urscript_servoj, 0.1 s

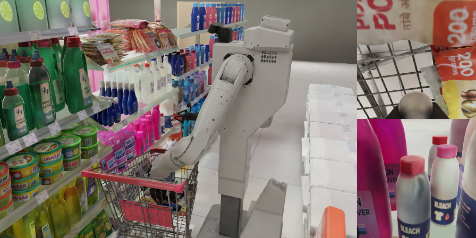R joints 20 -15 -12 98 -19 9 19, 528 -367 -481, 98 18 -1, 18 -98 0, 89. L joints 16 51 -63 -84 96 49 -35, 347 315 -762, -12 -4 -99, -8 -100 5, 23. Camera -331 1674 301, 36 -87 -34, -92 -38 0
servoj([0.3511, -0.2670, -0.2090, 1.7052, -0.3246, 0.1579, 0.3367]) # right
rq_move(2) # right
servoj([0.2707, 0.8929, -1.0909, -1.4613, 1.6788, 0.8492, -0.6064]) # left
rq_move(189) # left

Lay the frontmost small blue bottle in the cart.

servoj([0.3271, -0.2705, -0.1991, 1.6897, -0.3188, 0.1540, 0.3344]) # right
servoj([0.2663, 0.8426, -1.0821, -1.3856, 1.7193, 0.8228, -0.6515]) # left
rq_move(255) # left
